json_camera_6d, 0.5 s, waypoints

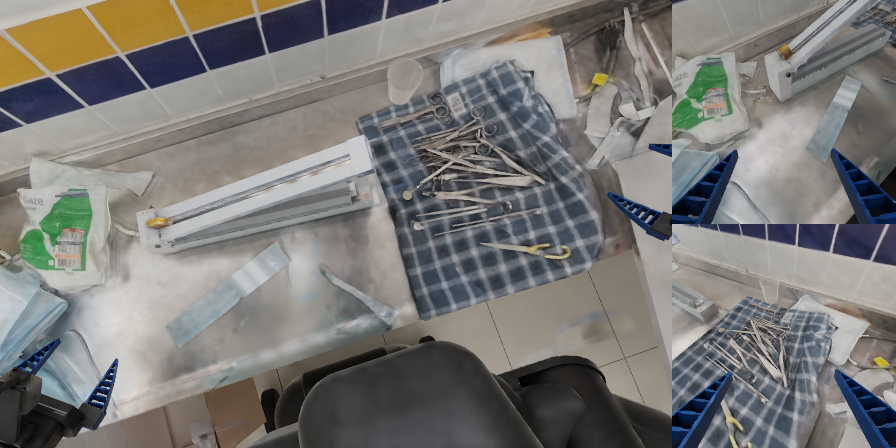R 460 -77 696, -61 -46 65, 68 -72 13, 101. L -382 202 690, 24 -64 73, 95 32 -3, 90. Camera 892, 0 -19 -98
{"right": {"position": [0.460, -0.077, 0.696], "rotation": [-0.410, -0.523, -0.748, 0.681, -0.720, 0.130], "gripper": 0.101}, "left": {"position": [-0.382, 0.202, 0.690], "rotation": [0.213, -0.703, -0.679, 0.948, 0.317, -0.031], "gripper": 0.090}}

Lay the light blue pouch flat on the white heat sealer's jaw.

{"right": {"position": [0.460, -0.077, 0.696], "rotation": [-0.410, -0.523, -0.748, 0.681, -0.720, 0.130], "gripper": 0.101}, "left": {"position": [-0.315, 0.209, 0.814], "rotation": [0.550, -0.563, -0.617, 0.622, 0.769, -0.147], "gripper": 0.075}}
